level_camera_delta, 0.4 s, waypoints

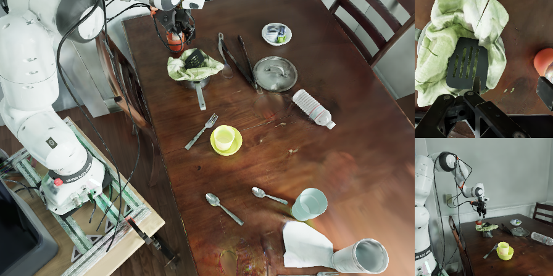R -89 909 890, 3 100 0, -59 2 81, 70. Camera 1088, 0 90 44, 100 0 0

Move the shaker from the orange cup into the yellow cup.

R482519564496499501501
